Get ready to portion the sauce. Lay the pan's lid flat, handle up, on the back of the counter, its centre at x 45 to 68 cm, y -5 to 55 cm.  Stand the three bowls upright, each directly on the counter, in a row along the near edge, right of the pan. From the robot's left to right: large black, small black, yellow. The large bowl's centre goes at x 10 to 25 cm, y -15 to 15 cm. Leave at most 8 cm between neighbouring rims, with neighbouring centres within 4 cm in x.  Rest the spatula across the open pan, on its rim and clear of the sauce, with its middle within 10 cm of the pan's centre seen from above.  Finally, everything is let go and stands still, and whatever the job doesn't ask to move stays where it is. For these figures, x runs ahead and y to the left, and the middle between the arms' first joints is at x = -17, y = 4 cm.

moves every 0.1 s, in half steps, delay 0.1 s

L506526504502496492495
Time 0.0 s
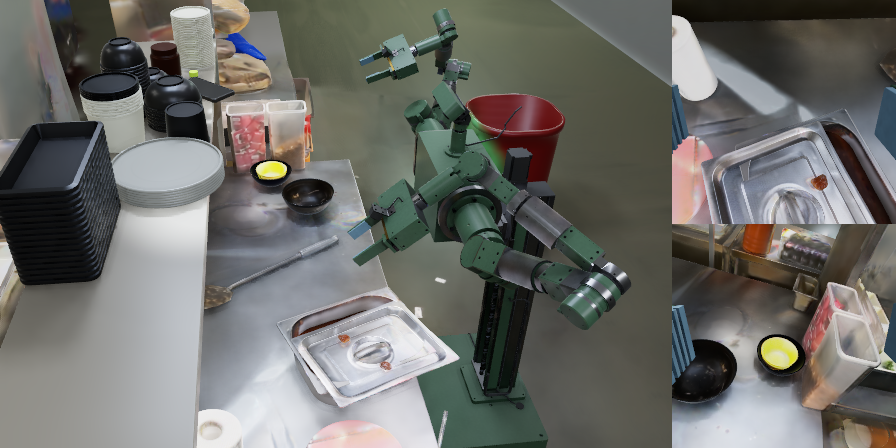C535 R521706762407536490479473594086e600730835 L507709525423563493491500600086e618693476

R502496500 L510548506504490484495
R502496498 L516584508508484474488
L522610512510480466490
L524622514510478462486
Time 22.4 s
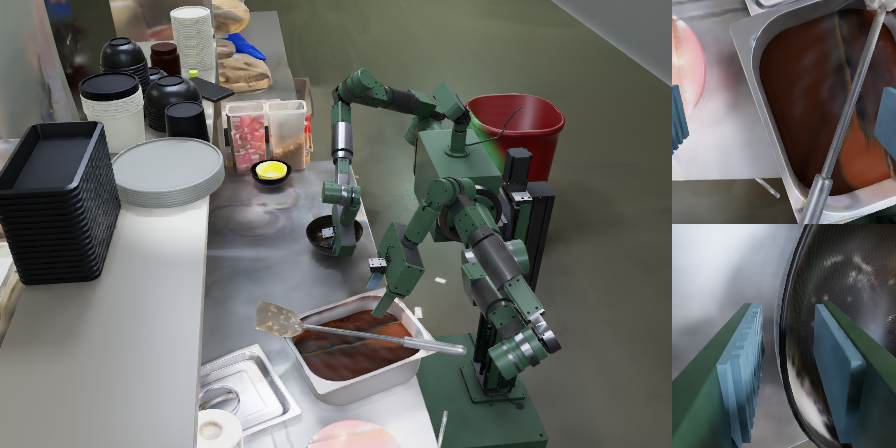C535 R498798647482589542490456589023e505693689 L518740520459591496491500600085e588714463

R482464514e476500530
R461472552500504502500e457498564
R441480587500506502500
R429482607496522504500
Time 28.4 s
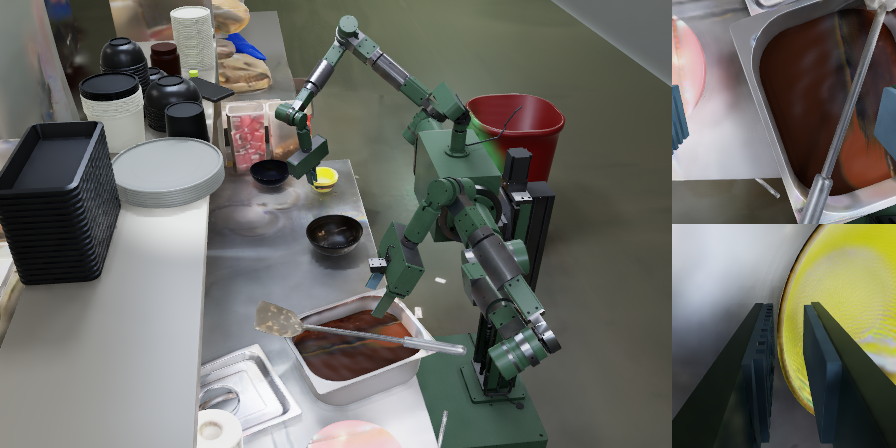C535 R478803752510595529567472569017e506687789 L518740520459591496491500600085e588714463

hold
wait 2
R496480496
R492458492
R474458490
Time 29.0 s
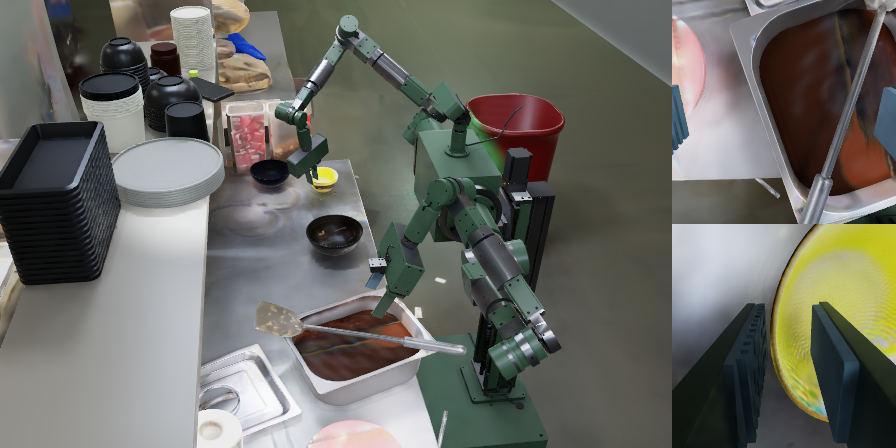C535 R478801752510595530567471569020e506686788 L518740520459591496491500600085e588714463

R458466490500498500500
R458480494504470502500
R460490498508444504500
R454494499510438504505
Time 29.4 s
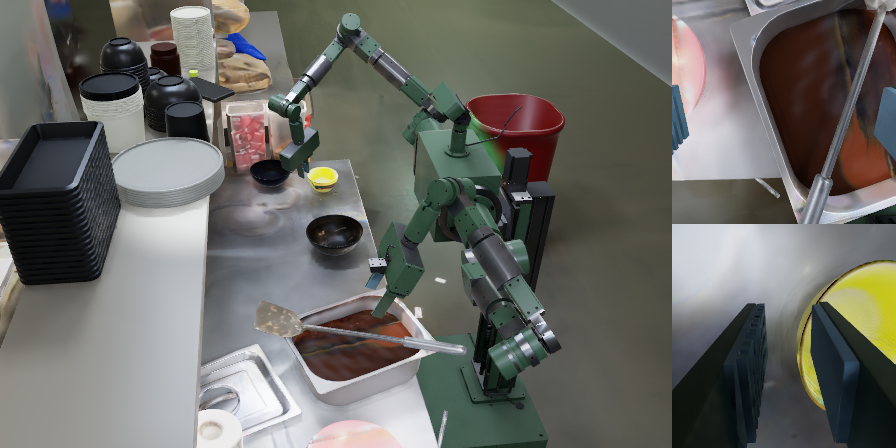C535 R470795750504594533555470578020e506684786 L518740520459591496491500600085e588714463

R446496497510436504505
R438498499510434506500
R434500499510434504500
R438500499510440504500
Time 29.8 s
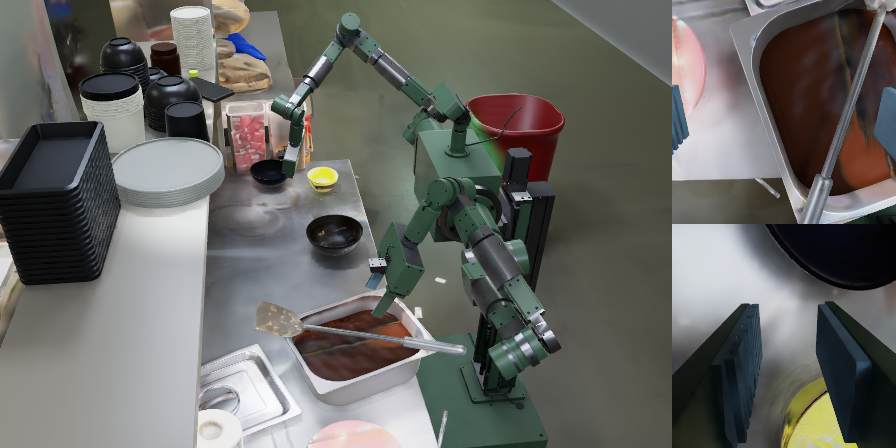C535 R455794750481591537506464593025e506684784 L518740520459591496491500600085e588714463

R442502499508444504500
R458502498506458504505
R472500500504472502505
R486500500502486500500
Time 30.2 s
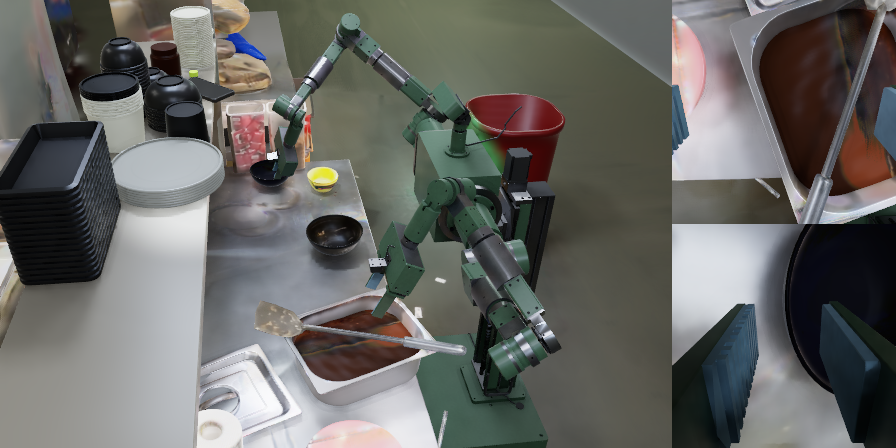C535 R446794749468589532478460589029e506684785 L518740520459591496491500600085e588714463

hold
hold
hold
R494516510502504492500
R492532518504508482500
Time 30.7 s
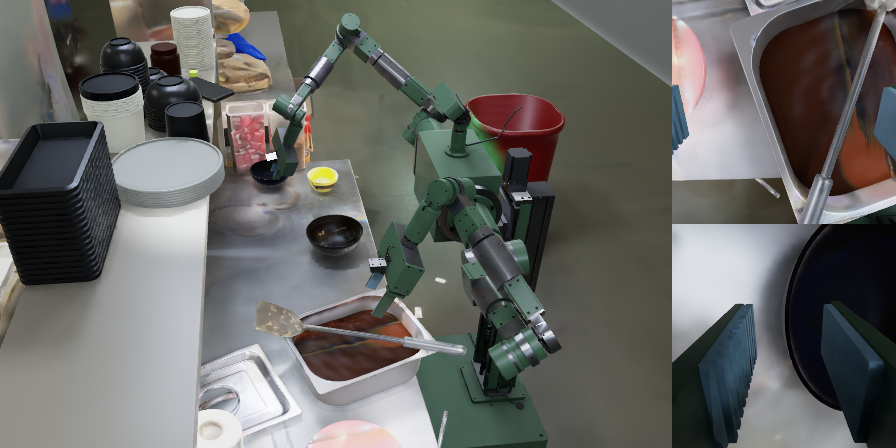C535 R445795749468589532475459588029e505685786 L518740520459591496491500600085e588714463

R494536516504506486500
R494534514502502494500
R496530512
R498526510
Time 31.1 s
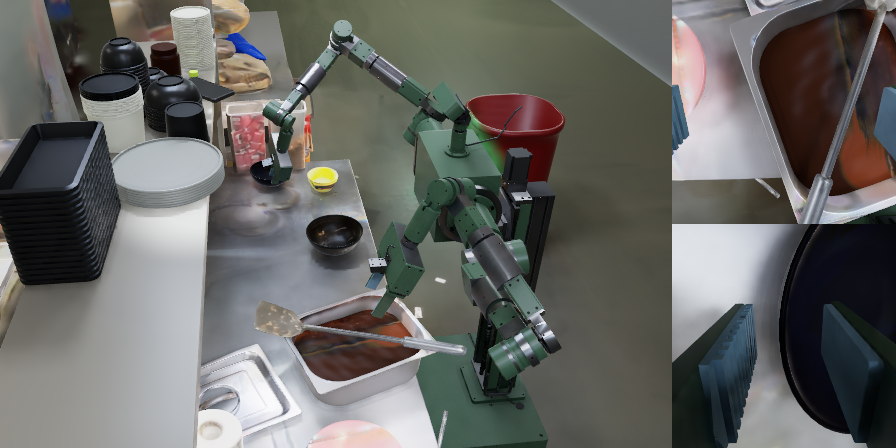C535 R443802753476591534474460588029e501690785 L518740520459591496491500600085e588714463

R498514506500500500471
R500504502500500500471
R500500500500500500487
hold
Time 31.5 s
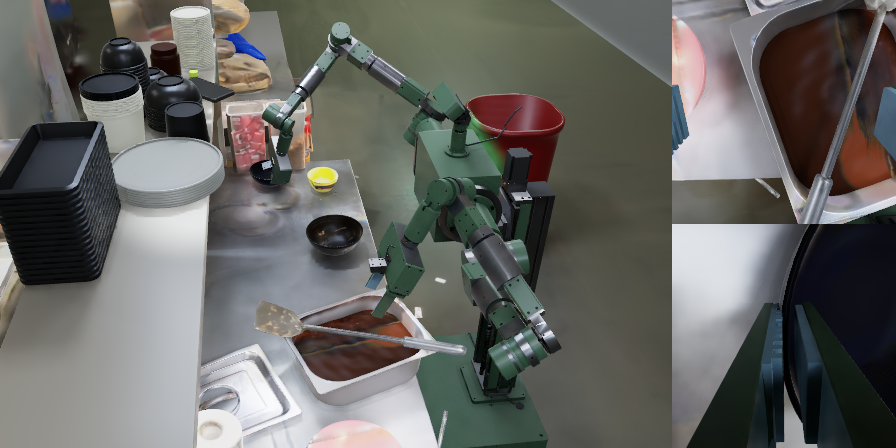C535 R443804754476591535475459588006e500691785 L518740520459591496491500600085e588714463

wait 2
R502480500
R504458498
R524452478
R546456457
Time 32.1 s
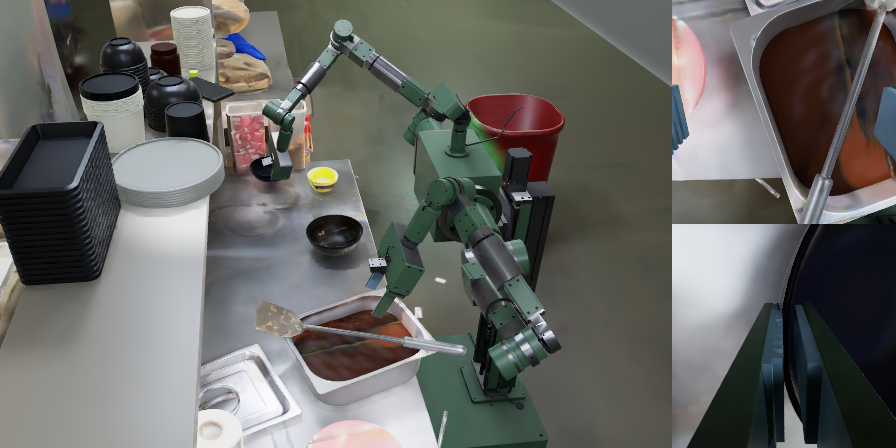C535 R444799753476591535475459588006e502689785 L518740520459591496491500600085e588714463

R569468435500492500496
R587476421500484502496
R593486415500484500496
R591492415500486500496
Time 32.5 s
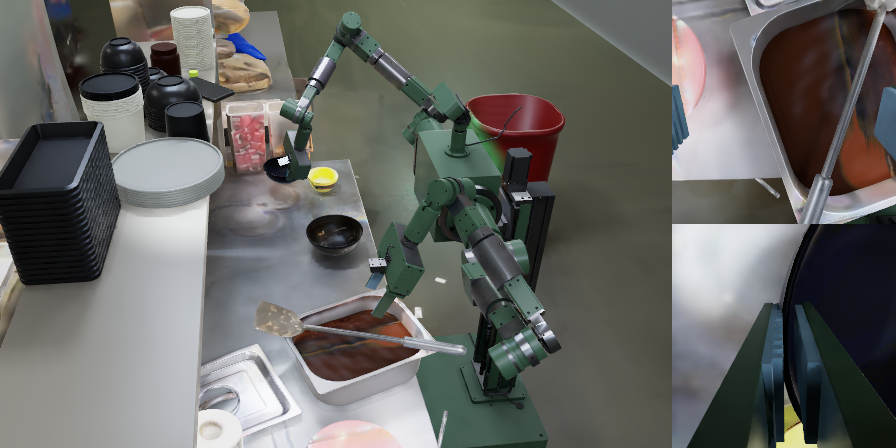C535 R461793739474591533469460586006e505681779 L518740520459591496491500600085e588714463

R595498415502484500496
R593500415502484500496
R591504415500484500496
R593508415500482500496
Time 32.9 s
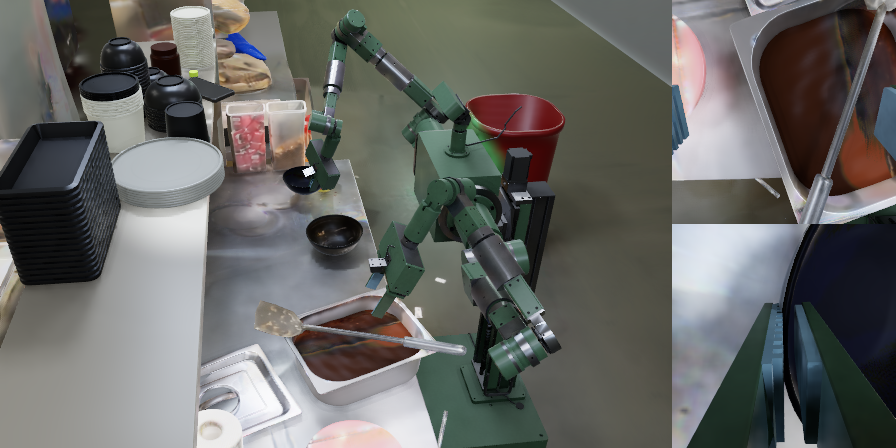C535 R481793720470591530460460582006e504675763 L518740520459591496491500600085e588714463

R581514425502486500496e501478392
R571522435502492500496e503486390
R546528459
R520532482
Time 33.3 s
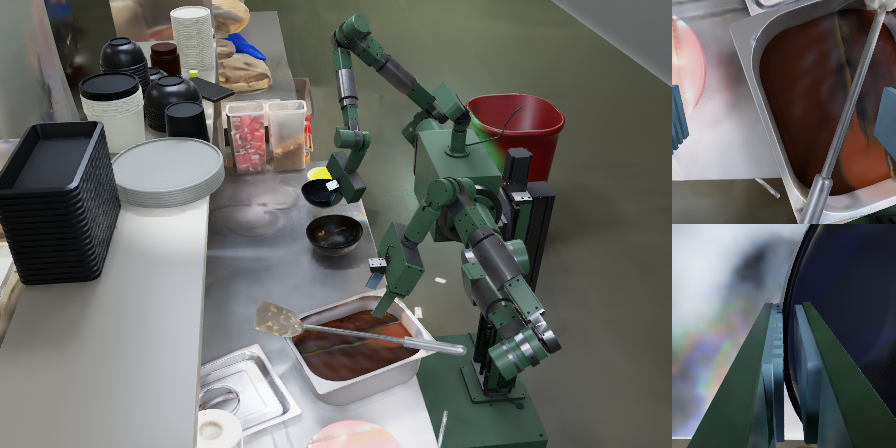C535 R497796705468591527454460579006e504672743 L518740520459591496491500600085e588714463

R508518496
R504504500
hold
hold
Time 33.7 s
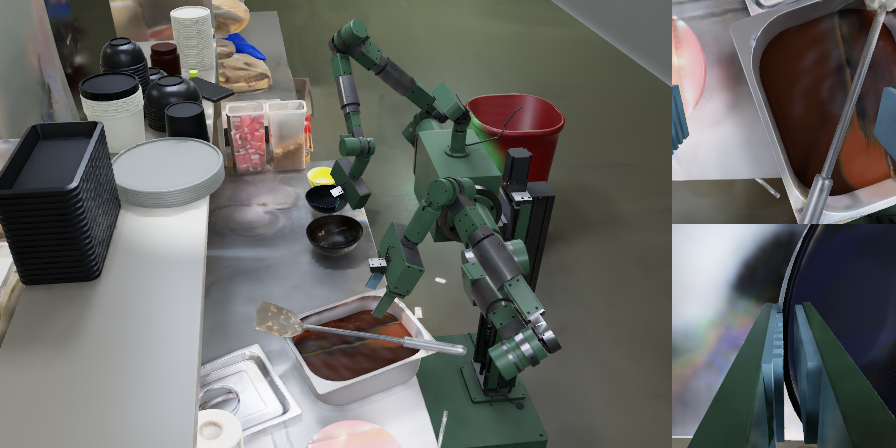C535 R499800704468591527453460579005e503673737 L518740520459591496491500600085e588714463

R498510500
R498520500
R500522500
R502520500
R500512500500498500515
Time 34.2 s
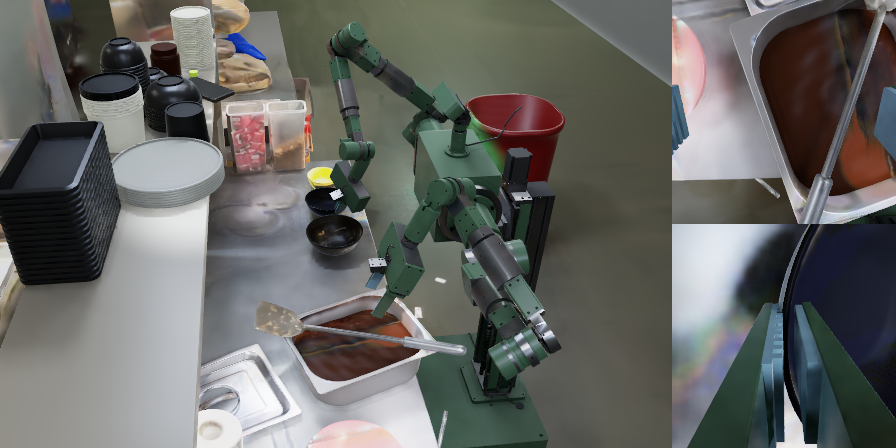C535 R499803703468591527453460579005e501675735 L518740520459591496491500600085e588714463

R500504500500498500515
R500500500500500500506
hold
hold
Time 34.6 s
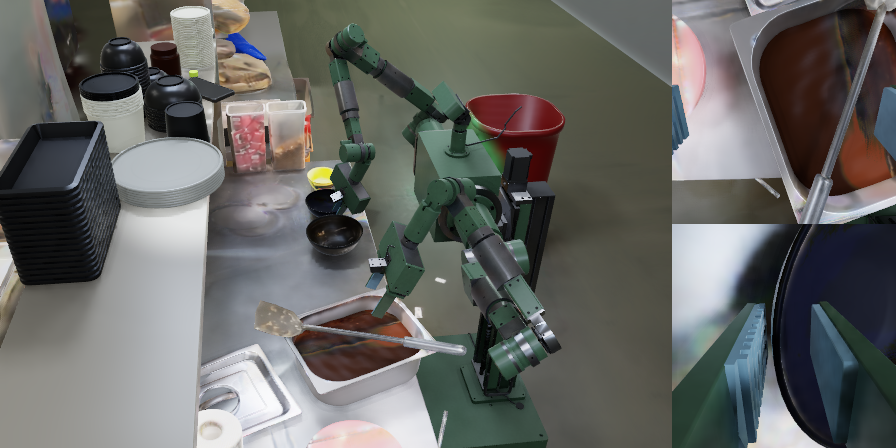C535 R499804704468591527453460579020e501675735 L518740520459591496491500600085e588714463

hold
R506472494
R510442486
R510406504492506504512
R512382526484512506513
R511374552474520508527
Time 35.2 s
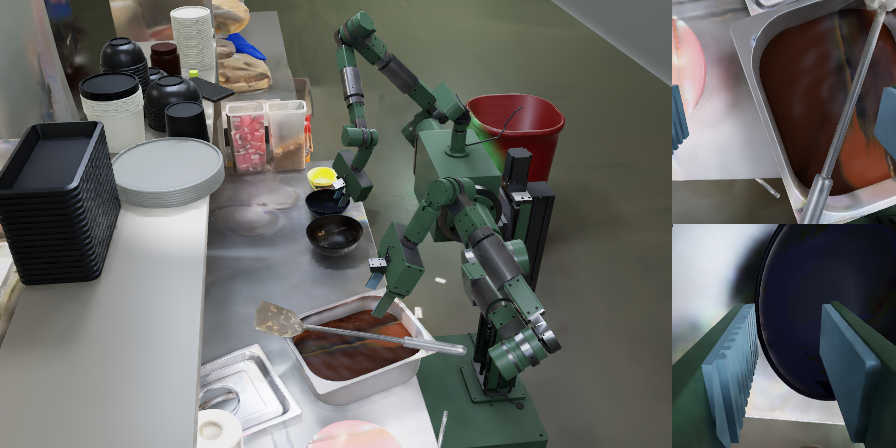C535 R501789704467591525455462581030e510668747 L518740520459591496491500600085e588714463

R509378574468524510523
R509382580468524510529
R509386576468524510521e636534689
R505414556474518508517e605538633
